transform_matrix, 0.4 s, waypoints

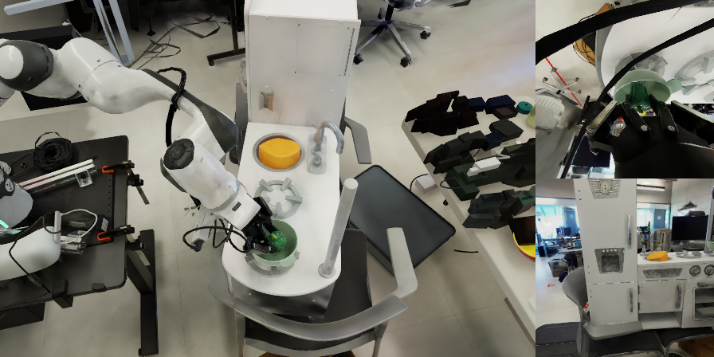R 770 -328 346, 51 -14 -85, 25 97 0, 47. Camera 677 -799 1190, 10 61 -78, 99 -16 1
matrix: -0.822 0.255 0.510 0.770 0.215 0.967 -0.136 -0.328 -0.528 -0.002 -0.849 0.346; gripper: 0.047

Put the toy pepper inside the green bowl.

matrix: -0.821 0.254 0.512 0.769 0.217 0.967 -0.131 -0.327 -0.529 0.004 -0.849 0.348; gripper: 0.063
